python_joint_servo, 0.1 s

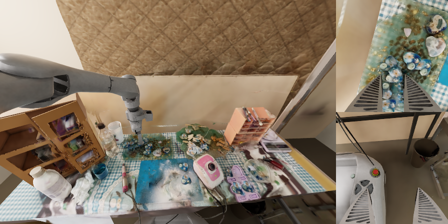R joints -127 -1 17 -112 8 -6 16, 25 -341 -198, 49 2 -87, -1 -100 -3, 119. L joints -48 34 118 -83 -52 58 -43, 553 206 39, 0 0 -100, -93 -36 0, 53. Base. Camera 53 27 618, 81 0 -58, 0 -100 0
right.servo_j([-2.225, -0.023, 0.297, -1.958, 0.133, -0.111, 0.282])
right.gripper.move(0.119)
left.servo_j([-0.829, 0.595, 2.062, -1.451, -0.904, 1.012, -0.748])
left.gripper.move(0.053)
base.move(0.000, 0.000, 0.000)

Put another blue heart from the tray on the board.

left.servo_j([-0.826, 0.596, 2.062, -1.452, -0.908, 1.012, -0.745])
